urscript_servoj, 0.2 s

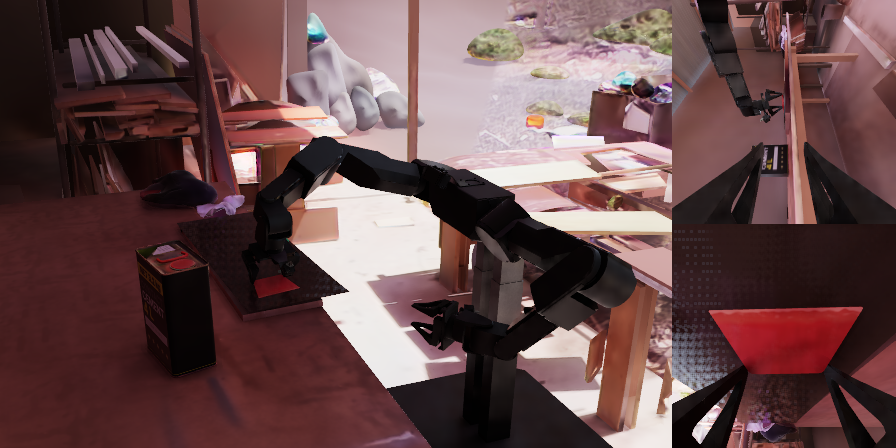R joints -106 0 124 -48 -104 59 82, 659 -38 43, 6 -28 -96, 98 18 1, 87. L joints -34 -96 -23 122 -34 50 7, 378 247 19, 56 -83 1, 0 -1 -100, 45. Torso joints 180. Base. Camera 1080 1629 808, -32 -88 -34, -94 34 0
servoj([-1.8551, 0.0014, 2.1653, -0.8370, -1.8075, 1.0316, 1.4279]) # right
rq_move(33) # right
servoj([-0.5959, -1.6729, -0.4027, 2.1303, -0.6019, 0.8643, 0.1278]) # left
rq_move(139) # left
set_torso([0.180])
set_base([0.000, 0.000, 0.0000])

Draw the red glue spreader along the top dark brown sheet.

servoj([-1.8599, 0.0346, 2.1640, -0.8882, -1.7921, 1.0075, 1.4171]) # right
rq_move(43) # right
rq_move(137) # left
